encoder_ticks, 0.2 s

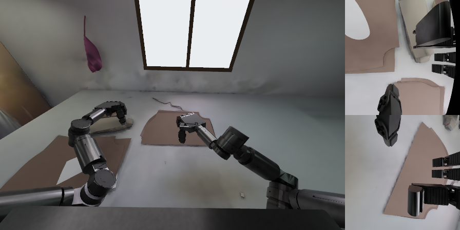R joints -64 92 -152 103 143 60 49, 519 -71 160, -1 18 -98, -98 17 4, 107, tips -60 -36 150, -95 -158 147, -69 -176 144, -6 -90 64. L joints -117 -119 -135 100 -24 -49 -116, 624 342 179, -12 -27 -95, 87 43 -23, 107, tips -59 56 144, -84 174 130, -64 203 126, -11 105 33. Torso joints 10. Base. Camera 52 -1 660, 79 0 -61, 1 -100 1
1318,3100,317,3225,3674,2732,2605,107,-60,-36,150,-95,-158,147,-69,-176,144,-6,-90,64,722,696,517,3185,1771,1487,732,107,-59,56,144,-84,174,130,-64,203,126,-11,105,33,10,0,0,2048

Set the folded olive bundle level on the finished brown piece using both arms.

1318,3100,317,3225,3674,2732,2605,110,-60,-36,150,-95,-158,147,-69,-176,144,-6,-90,64,722,696,517,3185,1771,1487,732,110,-59,57,144,-84,174,130,-64,203,126,-11,105,33,10,1,10,2048
